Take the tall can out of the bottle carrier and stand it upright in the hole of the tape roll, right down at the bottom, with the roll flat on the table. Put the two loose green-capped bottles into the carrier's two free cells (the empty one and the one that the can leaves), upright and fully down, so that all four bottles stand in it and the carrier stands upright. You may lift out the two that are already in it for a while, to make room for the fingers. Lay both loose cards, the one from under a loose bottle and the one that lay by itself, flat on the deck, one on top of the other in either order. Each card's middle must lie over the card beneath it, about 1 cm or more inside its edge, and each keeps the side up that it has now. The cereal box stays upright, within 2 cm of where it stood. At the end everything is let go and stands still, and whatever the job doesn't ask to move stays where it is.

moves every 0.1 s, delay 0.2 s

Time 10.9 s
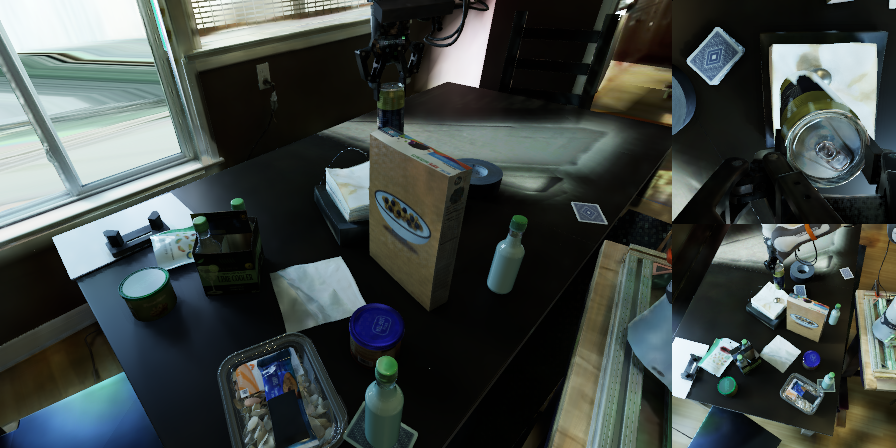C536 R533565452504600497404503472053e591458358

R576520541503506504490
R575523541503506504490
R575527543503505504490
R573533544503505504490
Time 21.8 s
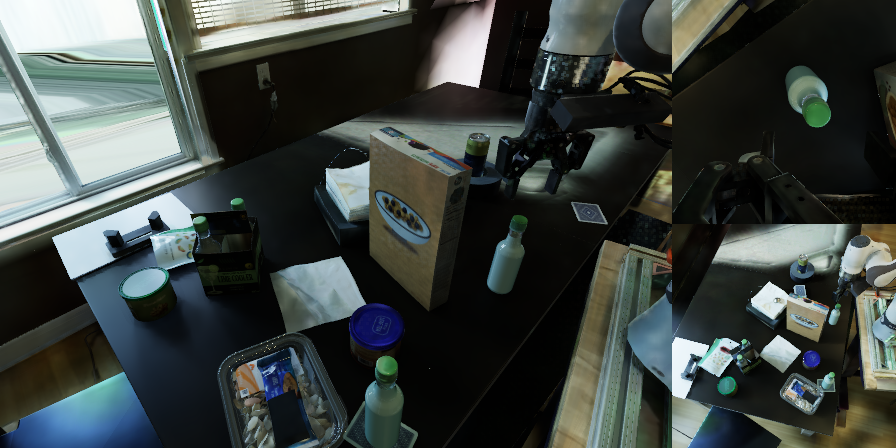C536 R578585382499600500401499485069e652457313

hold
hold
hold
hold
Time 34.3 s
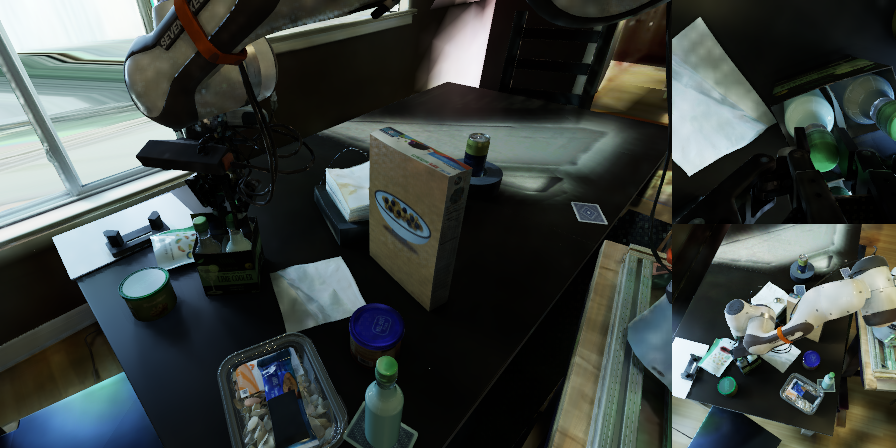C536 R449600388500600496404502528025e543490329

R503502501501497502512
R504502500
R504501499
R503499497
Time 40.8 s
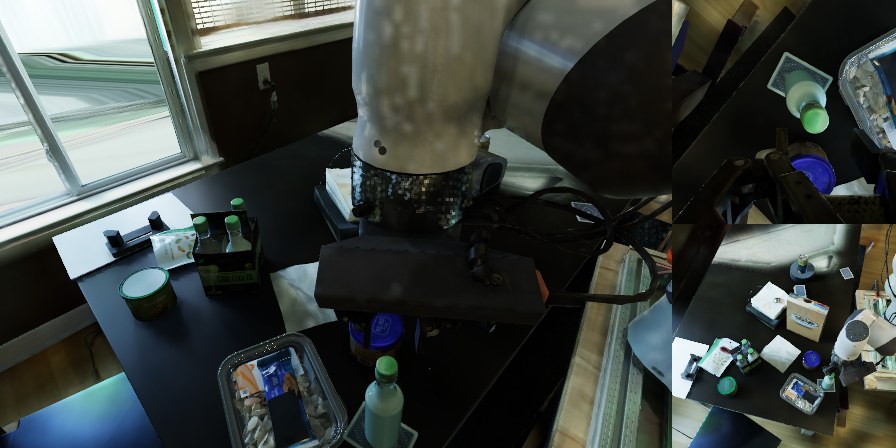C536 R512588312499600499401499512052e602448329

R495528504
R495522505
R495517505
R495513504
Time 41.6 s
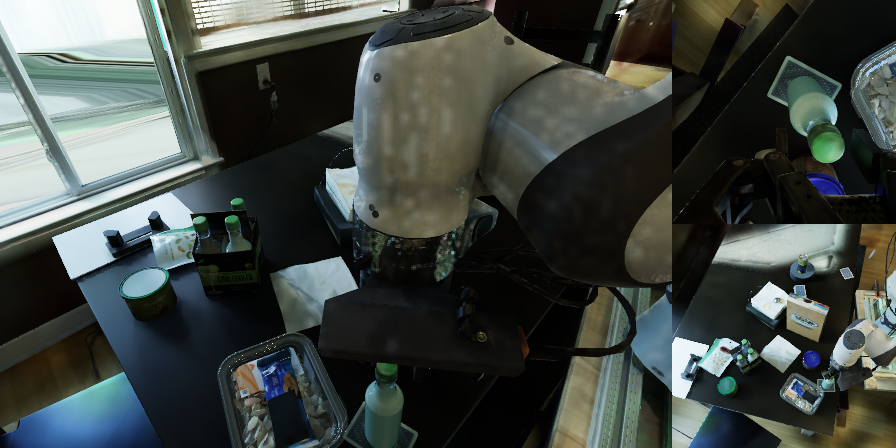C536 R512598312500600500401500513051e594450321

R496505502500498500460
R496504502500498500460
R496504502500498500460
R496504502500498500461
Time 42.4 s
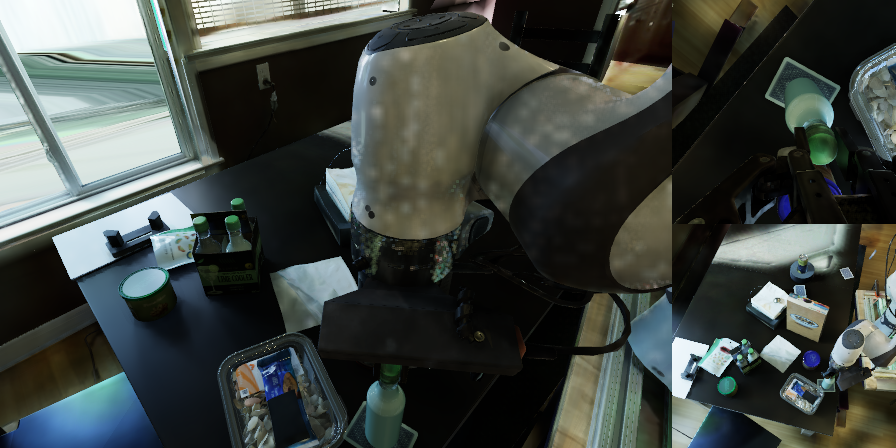C536 R511598312499600499401499511025e593450320

R500503502
R500503503
R500503503
R500503503
R500503503
R500503502
R500503502
R500503502
R500503502
R500503502
R500503502
R501503502
R501503502
R501503502
R501503502
R501503502
R501503502
R501496502
R501489502
R499469505
R497450507501502499490
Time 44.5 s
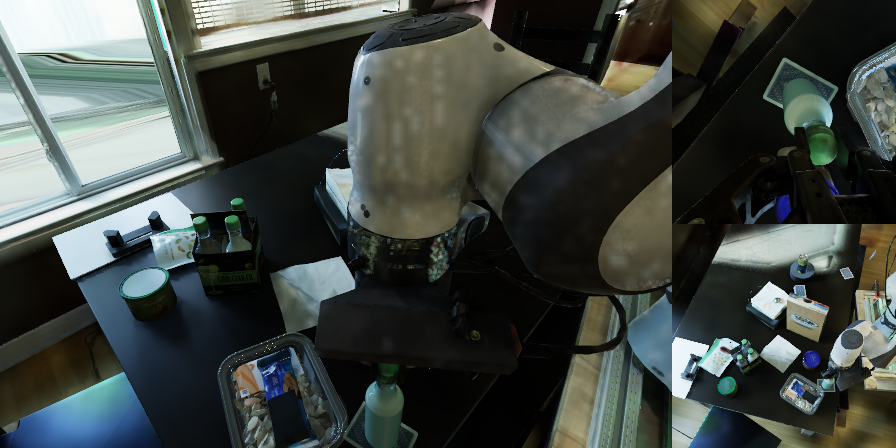C536 R511598312499600499401499510025e593450321

R487431517500504499490
R479418527498506500490
R469419544498507501490
R462425557499508501490
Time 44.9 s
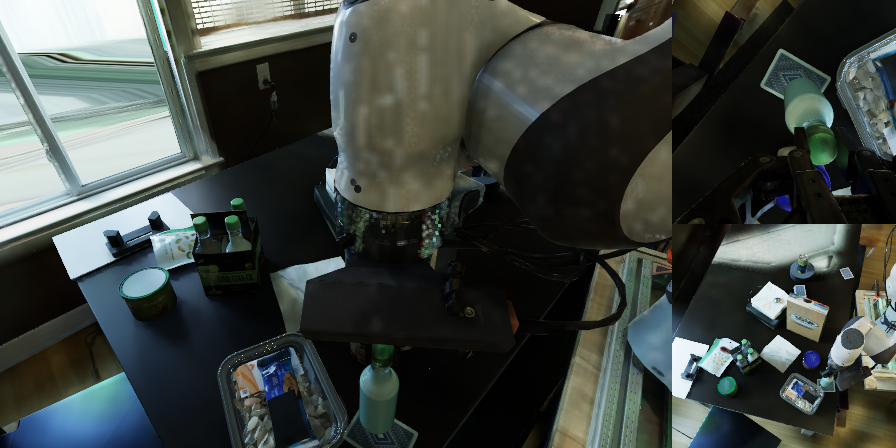C536 R507587314501600501401500510025e598449326

R456436565500508500490
R452445569501507499490
R448453569501507498490
R443459569502507498490
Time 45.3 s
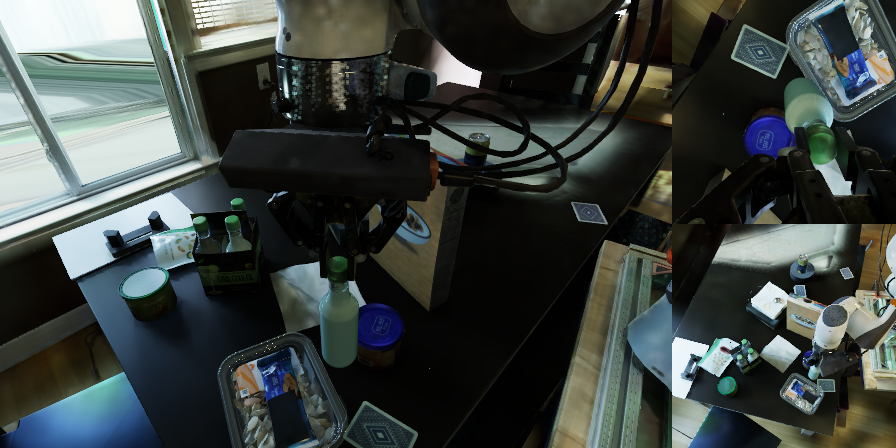C536 R494568331498600498402498518025e601449331

R440465570503507497490
R438469571504507497490
R437472572504507496490
R436474574504507496490e420537484
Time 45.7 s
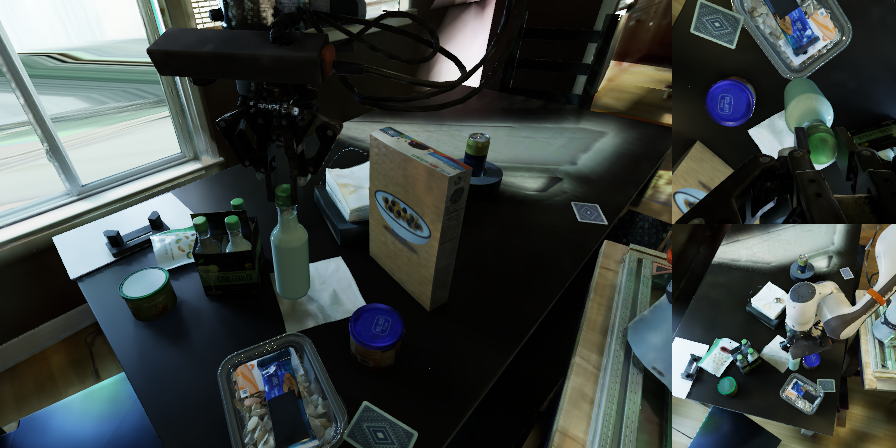C536 R478557350496600497403497525025e590451326

R438478573503507495490e420543498
R441482571502506495490
R446487567501506496490
R449490564500505496490
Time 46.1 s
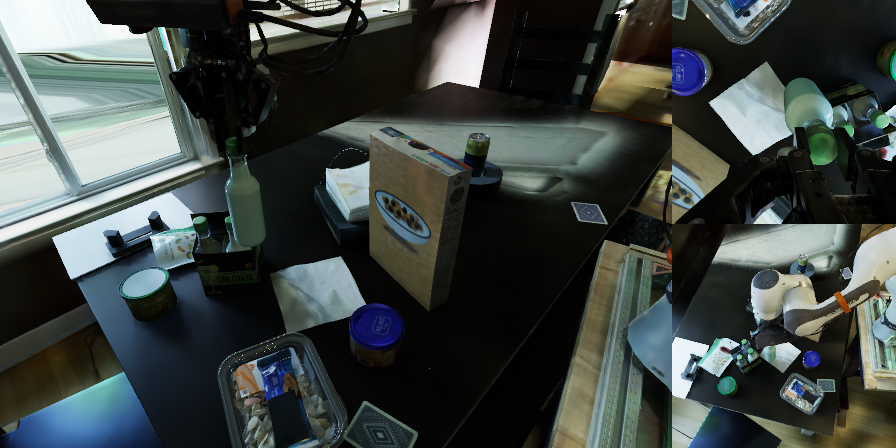C536 R461551370497600500405497532025e571460322

R454494559500505497490
R457495557500504497490
R462499553500504497490
R465501550500503497490
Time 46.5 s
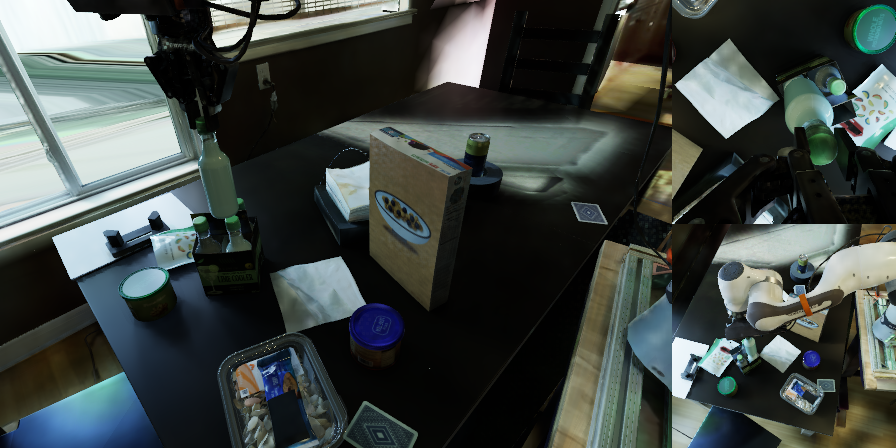C536 R447551386498600500407498536025e554475329

R473501542501503498490
R479501535501503499490e479560551
R486496526501503499490
R492491518501503499490
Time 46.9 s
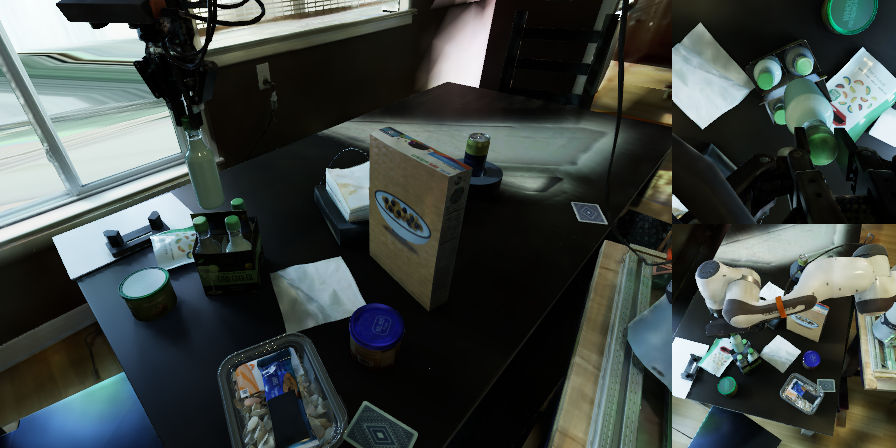C536 R438555397499600499407500536025e544490340

R497487513501504499490
R501485511501505500490
R503483509500505500490
R505483509500506500490e503504513
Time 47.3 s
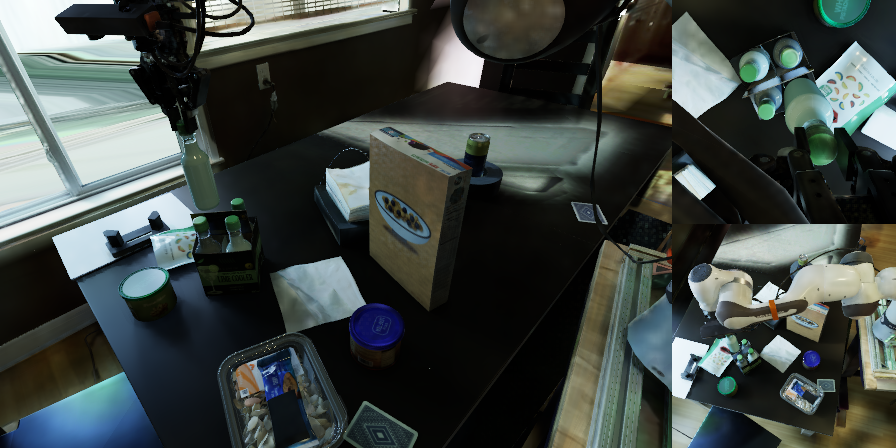C536 R435557400500600500406500535025e541499346

R506483509499506500490
R507484510499506500490
R506486510500505500490
R505490507
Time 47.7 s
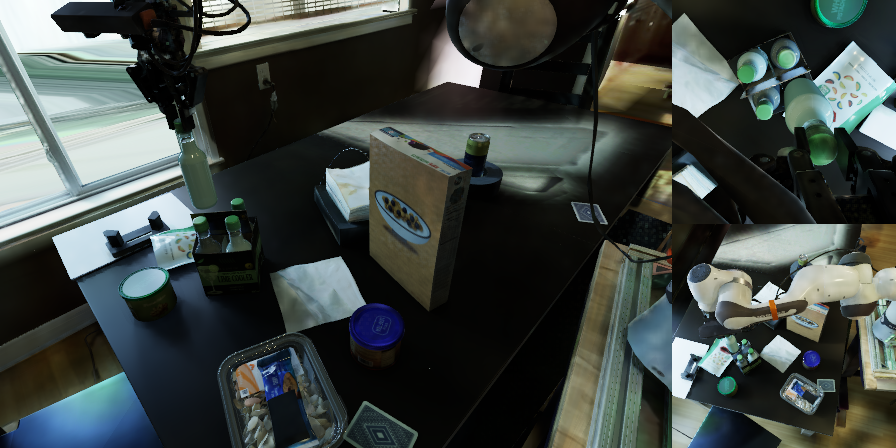C536 R435555400500600500407500537025e541500347

R503495502
R501499499e500500500
R501500497e500500500
R501500498
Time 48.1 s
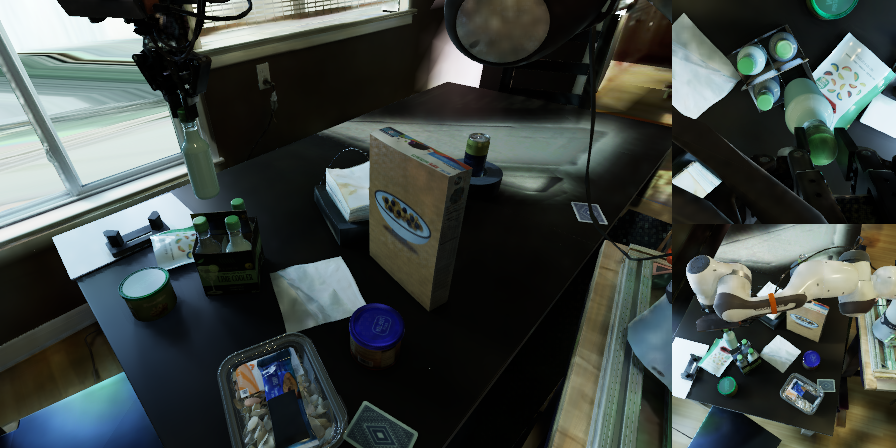C536 R436553402499600500408499540025e542500349

hold
hold
hold
hold
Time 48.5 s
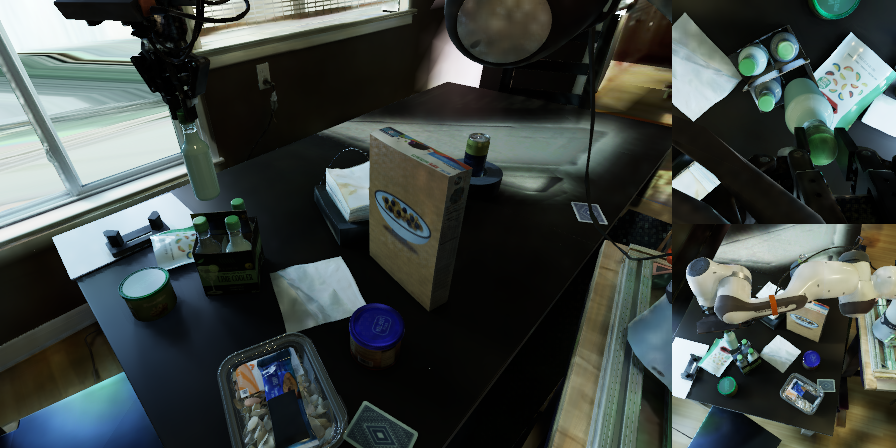C536 R436553402500600500408500540025e542500349

hold
hold
hold
hold
hold
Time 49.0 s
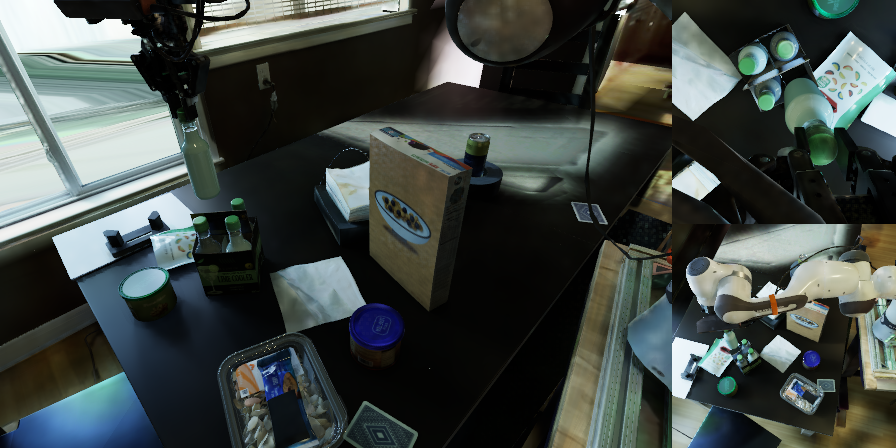C536 R436553402500600500408500540025e542500349

hold
hold
hold
hold
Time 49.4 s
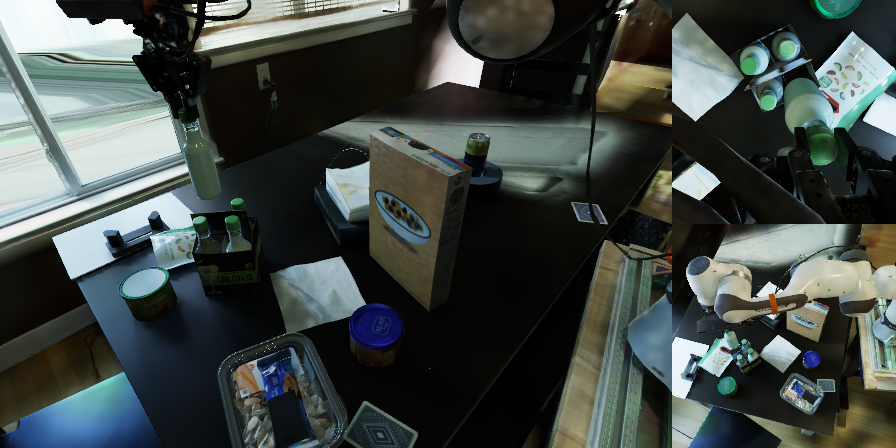C536 R436553402500600500408500540025e542499349

hold
hold
hold
R497507501
R495514500
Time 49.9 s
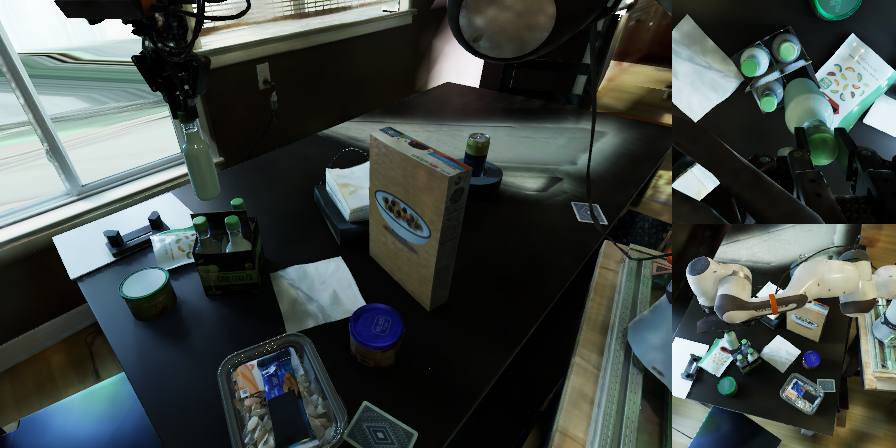C536 R436553401500600500408500540025e542499348

R495524500
R494531500e496507497
R496535499
R498536499
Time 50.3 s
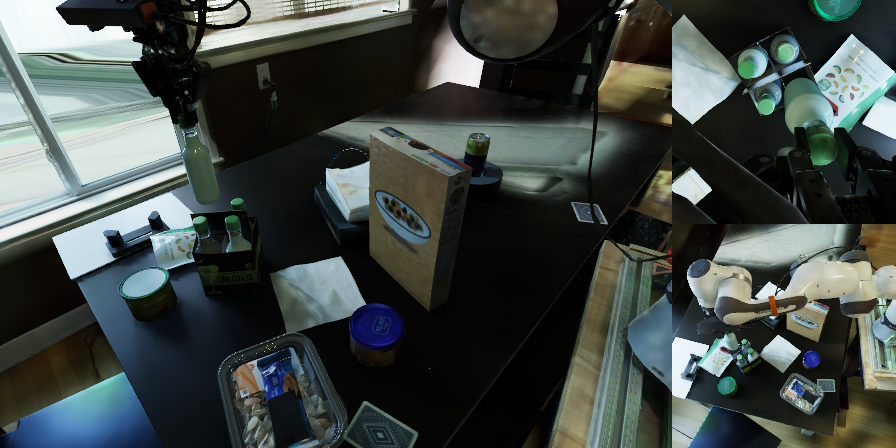C536 R435557401500600500408500540025e542499347

R500532499
R501527499
R502520500
R503516501
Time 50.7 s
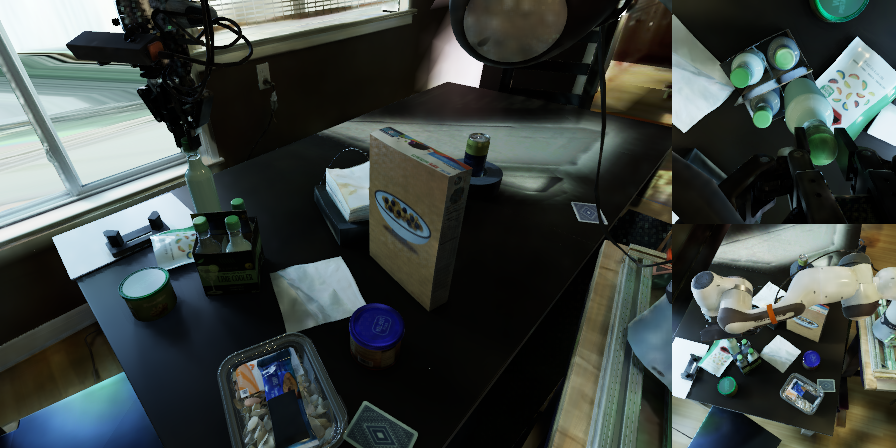C536 R434567400500600500408500539025e541499345

R502513501
R502512501
R501512501
R501512501499499500490
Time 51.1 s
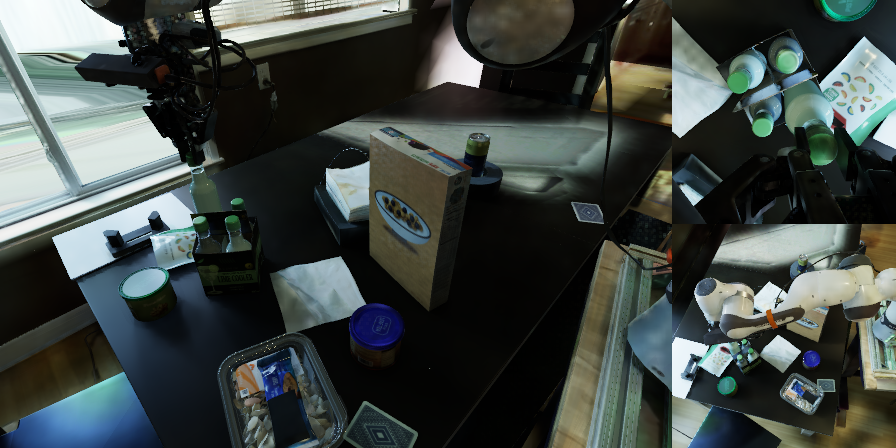C536 R435573400500600501408500539025e541499343

R500513501
R499514502499498501490
R498515502500497501490
R498516502500497501490
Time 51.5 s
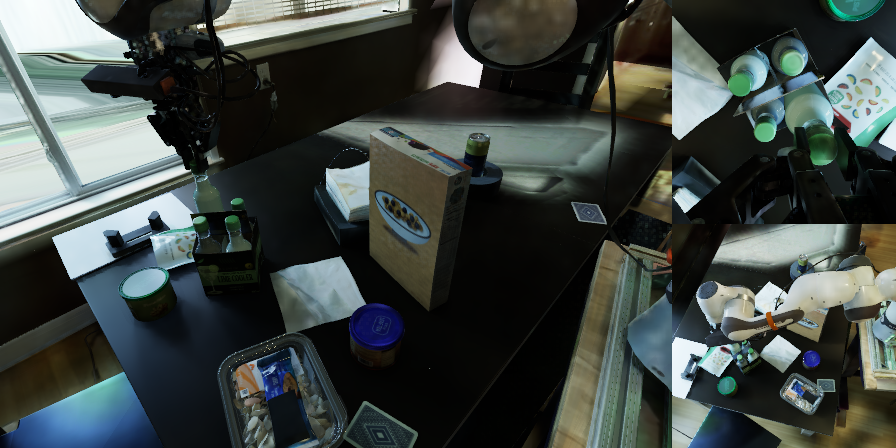C536 R436576400501600500408501538025e540499343

R498517502500497501490
R497518502500496501490
R496524503500495501490
R495531504500493500490
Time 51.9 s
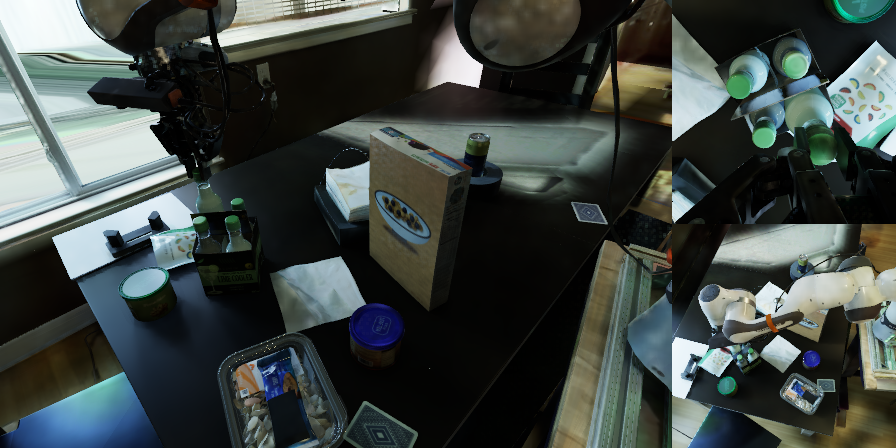C536 R436581400500600500406500534025e540500342

R495537505500493500490
R495541505500494500490
R496539504499496501490
R497534504
